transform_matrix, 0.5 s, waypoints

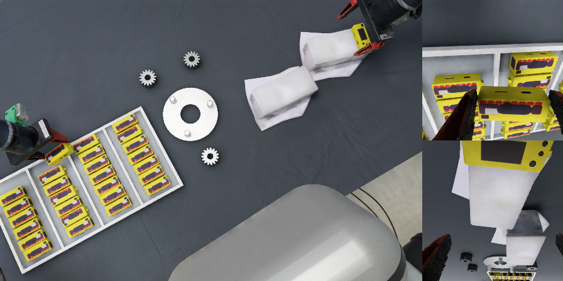R 366 -462 134, 13 37 -92, -97 22 -5, 85. L 519 235 85, -17 -23 -96, -1 -97 23, 60. Camera 217 8 919, 15 -10 -98, -55 -84 0
right matrix: -0.182 -0.975 0.128 0.366 -0.904 0.217 0.367 -0.462 -0.386 -0.049 -0.921 0.134; gripper: 0.085
left matrix: 0.985 -0.014 -0.171 0.519 -0.053 -0.972 -0.229 0.235 -0.163 0.234 -0.958 0.085; gripper: 0.060

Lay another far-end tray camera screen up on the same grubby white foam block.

right matrix: 0.080 -0.972 0.220 0.389 -0.787 0.074 0.612 -0.345 -0.611 -0.222 -0.760 0.213; gripper: 0.087
left matrix: 0.885 0.236 -0.402 0.498 -0.104 -0.741 -0.664 0.121 -0.454 0.629 -0.631 0.172; gripper: 0.047
